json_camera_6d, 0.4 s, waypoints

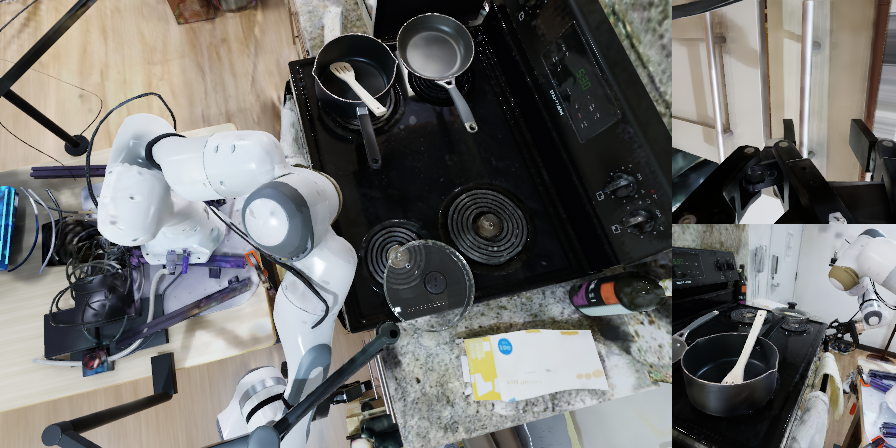R 63 397 931, 84 -6 54, 49 -36 -80, 45. Camera 961, 0 -29 -96
{"arm": {"position": [0.063, 0.397, 0.931], "rotation": [-0.238, -0.932, 0.272, 0.486, -0.357, -0.797], "gripper": 0.045}}

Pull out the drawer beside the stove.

{"arm": {"position": [0.125, 0.394, 0.973], "rotation": [-0.234, -0.931, 0.279, 0.491, -0.361, -0.793], "gripper": 0.032}}
